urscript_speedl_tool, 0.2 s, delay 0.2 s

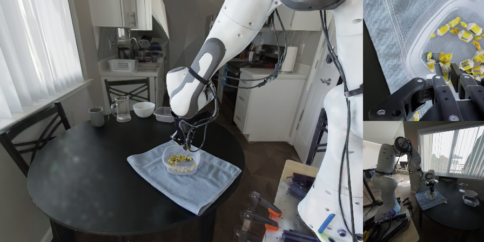R 31 446 720, 14 98 11, -81 18 -55, 14. Camera 548, 1 41 91, 100 -2 0

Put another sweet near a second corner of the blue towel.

speedl(in_tool([0.003, 0.001, 0.003, -0.01, 0.00, 0.02]), a=5)
rq_move(255)
